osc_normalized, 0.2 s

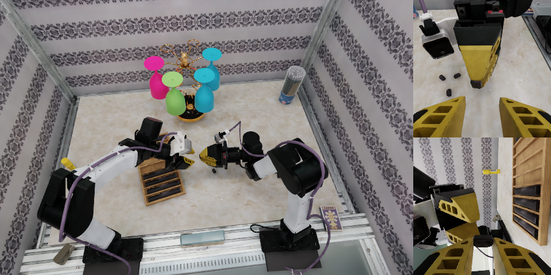R 283 -18 141, 3 100 -6, -5 -6 -100, 18. L 277 24 153, 1 -86 -51, -100 -1 0, 33. Camera -127 -14 933, 53 -2 -85, -5 -100 0

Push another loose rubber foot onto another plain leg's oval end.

[0.000, 0.003, -0.005, -0.002, -0.009, -0.004, 0.74, -0.001, 0.002, 0.001, 0.000, 0.000, 0.000, 0.26]
